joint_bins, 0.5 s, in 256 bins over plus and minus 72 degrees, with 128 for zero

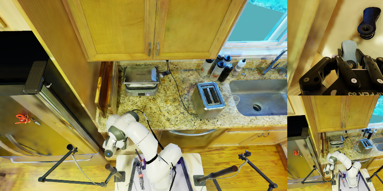R joints 44 66 11 -111 -115 140 47, 371 -308 -271, -6 -53 -84, -41 78 -47, 32. Camera 126 175 1414, -1 -51 -86, -100 3 0

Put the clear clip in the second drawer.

129 128 128 128 129 128 128 140
